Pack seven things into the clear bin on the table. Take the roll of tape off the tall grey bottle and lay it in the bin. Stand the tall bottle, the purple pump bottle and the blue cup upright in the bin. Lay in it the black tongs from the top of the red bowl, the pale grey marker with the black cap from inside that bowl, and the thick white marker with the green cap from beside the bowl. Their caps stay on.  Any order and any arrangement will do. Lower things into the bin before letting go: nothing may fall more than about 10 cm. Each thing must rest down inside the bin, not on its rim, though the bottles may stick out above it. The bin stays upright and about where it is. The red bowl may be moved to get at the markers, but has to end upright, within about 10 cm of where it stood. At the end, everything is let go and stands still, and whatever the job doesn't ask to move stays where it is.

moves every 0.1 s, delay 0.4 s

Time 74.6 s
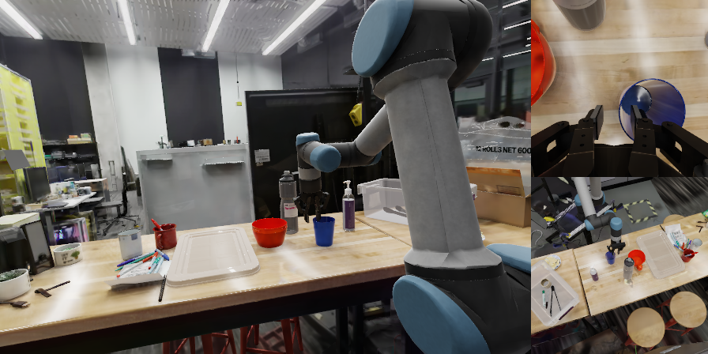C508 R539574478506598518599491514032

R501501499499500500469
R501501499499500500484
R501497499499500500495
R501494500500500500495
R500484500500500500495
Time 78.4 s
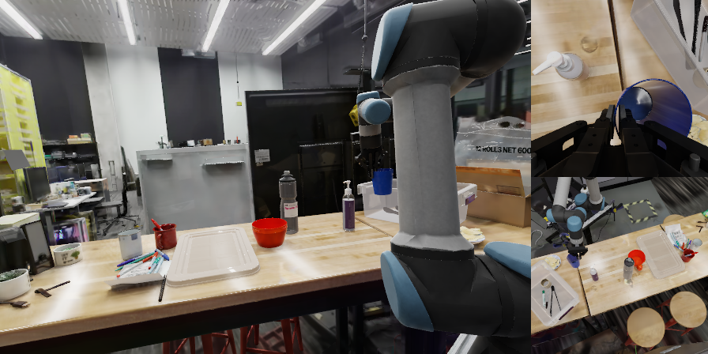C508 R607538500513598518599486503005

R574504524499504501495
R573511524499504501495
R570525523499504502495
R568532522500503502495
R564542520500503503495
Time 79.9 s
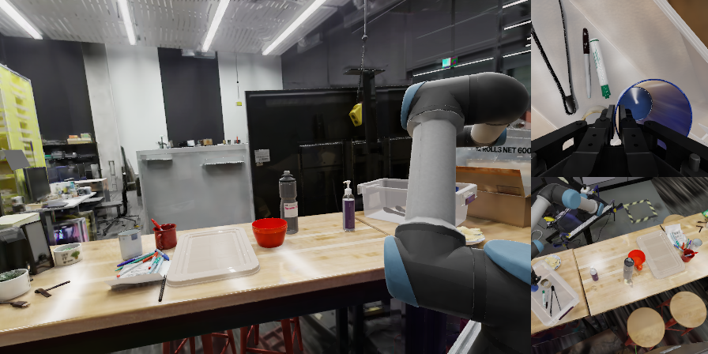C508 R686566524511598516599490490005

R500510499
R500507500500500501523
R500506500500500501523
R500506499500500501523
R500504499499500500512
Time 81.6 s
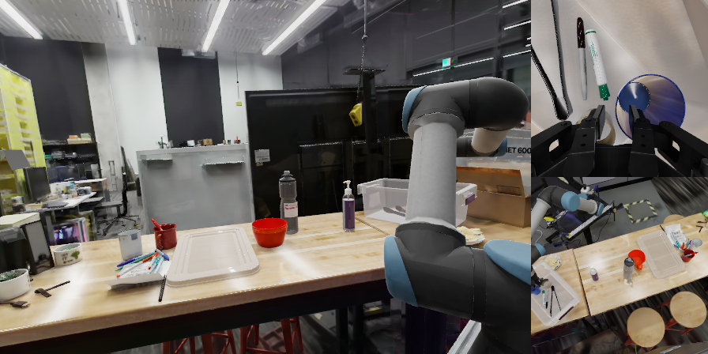C508 R686571523510598515599491490028

R432467489504485504513
R428472489504483504500
R425478488504483504507
R424481488505483504500
R424484488506483504506
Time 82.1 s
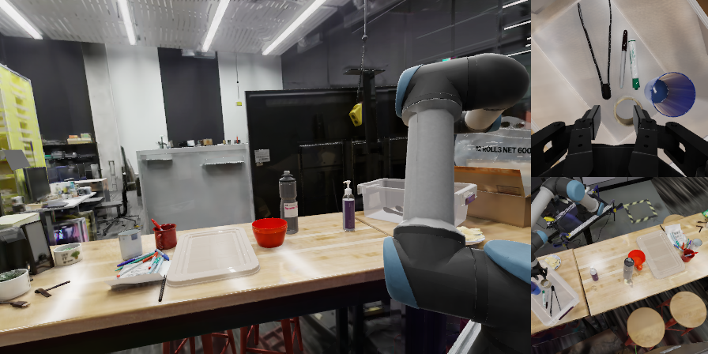C508 R667551520504598519600495504037

R424485489506483504500
R424487488506483504500
R423487488507483504500
R426489489507483503500
R429490490507484502500
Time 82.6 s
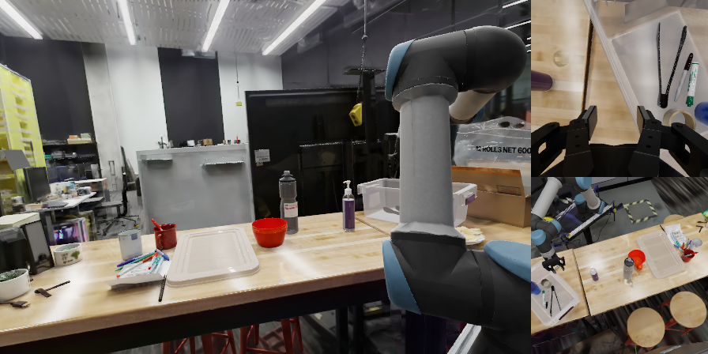C508 R634543515491596526596501530046

R441493491506487502500
R451494492506490502500
R468496495504493501500
R478496496503495500500
R489497498
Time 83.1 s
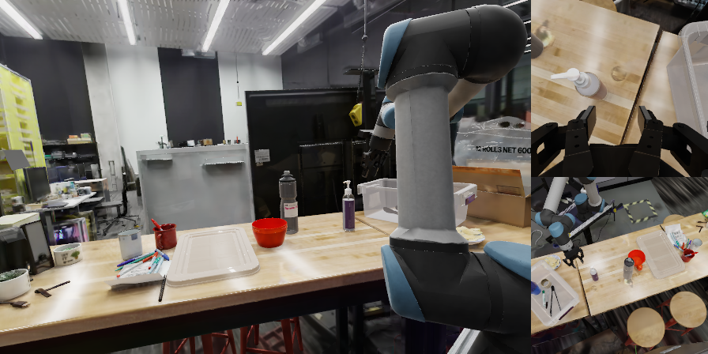C508 R602539510479593531585502553047

R494497498
R498497499
R498497499
R499497499
R499497499
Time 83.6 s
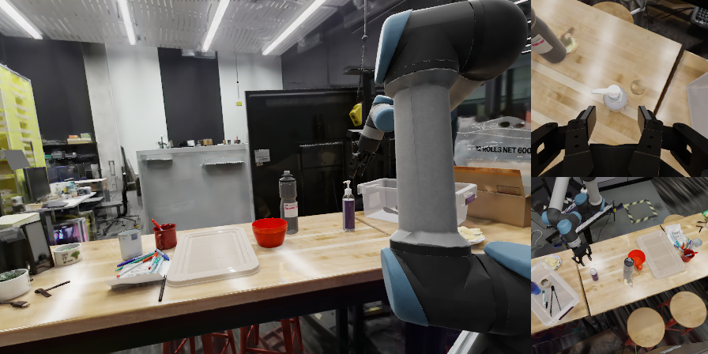C508 R590539509475591533580500560047

R499498499
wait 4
R500501501500497500500
R499503502499493500500
R499508505499484500500
R499512507499477499500
R500516510500470500500
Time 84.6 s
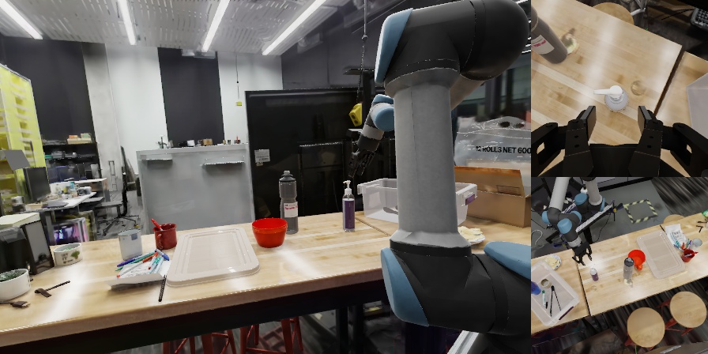C508 R590538508475591533580500561047

R500517510500468500500
R498522510500473501500
R495525509500478501500
R492529508500488501500
R490528507500494501500
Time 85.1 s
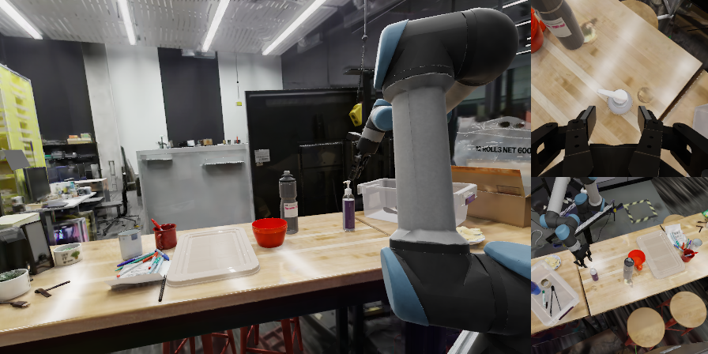C508 R588542510466591523557500582047

R491523505
R494518504
R497511502500500500460
R499507501500500500460
R500503500499500500460
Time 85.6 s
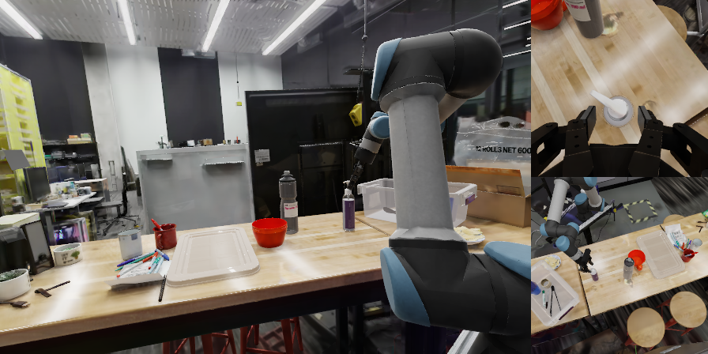C508 R585552514461591515535500594047

R500502501499500500469
R500499501499500500476
R500495501500500500476
R500485500500500500476
R500477500
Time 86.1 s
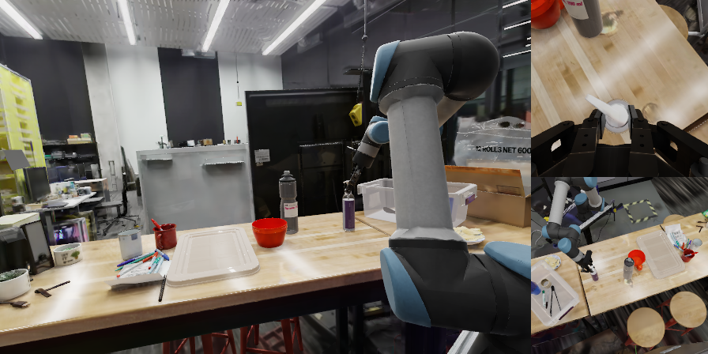C508 R584555514460591515535500594024

R500472501
R500472501
R500478501
R500483501
R500491501
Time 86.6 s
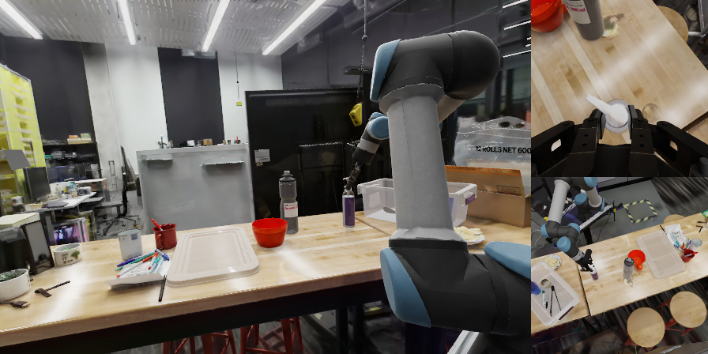C508 R584551514460591514535501594024

R500493501
R500495500
R500495500
R500495500
R500497500
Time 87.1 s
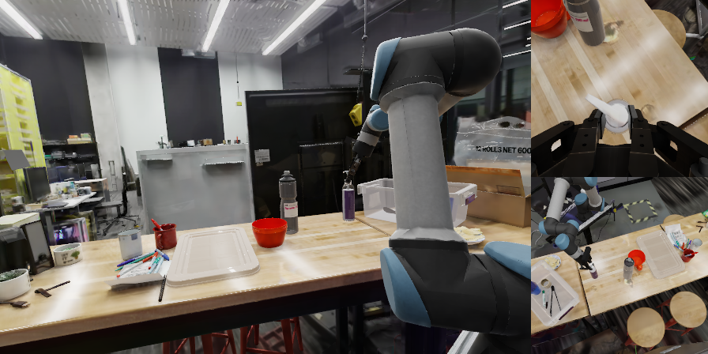C508 R584545514460591514535501594024

hold
hold
hold
hold
R504496502500502499490
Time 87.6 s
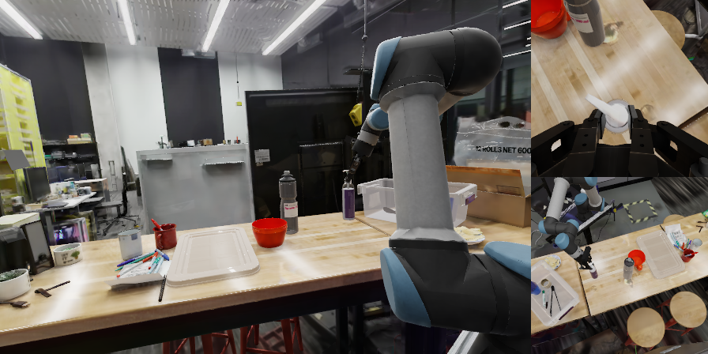C508 R584544514460591514535500594024

R507491503499503499490
R516480507499509497490
R523471509498512496490
R534462513498519494490
R540455515497522494490
R545454518498526494490
R547455519499526494490
R549461520500527494490
